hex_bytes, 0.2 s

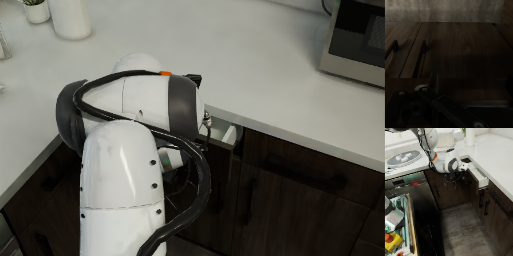R -61 1064 880, 11 96 26, -90 -2 44, 84. Camera 914, 0 72 70, 100 0 0

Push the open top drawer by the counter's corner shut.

6C180186A80A7B780C000
